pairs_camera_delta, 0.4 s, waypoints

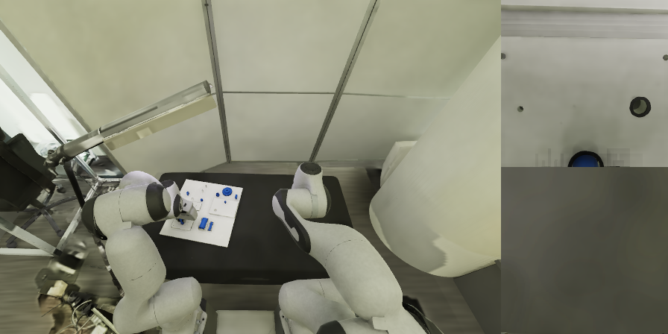R 198 186 910, 0 65 76, 100 -4 3, 78. L -381 293 1173, 4 76 65, 98 9 -17, 16. Camera 1116, 0 -66 -75

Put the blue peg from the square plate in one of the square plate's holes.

R: grip=+1 | L: position x=+0 y=+4 z=+3 rotation rx=+1.7 ry=-0.4 rz=+0.3 grip=-16
